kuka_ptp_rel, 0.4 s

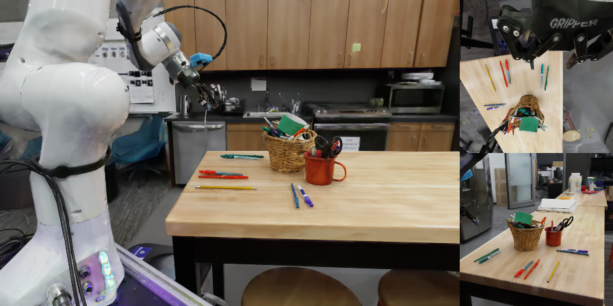R joints 13 18 22 -102 -48 105 -61, 598 192 190, 26 -59 -76, 91 41 -1, 80. Camera -200 -502 306, 76 59 -26, 61 -79 -2

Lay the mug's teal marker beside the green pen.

END
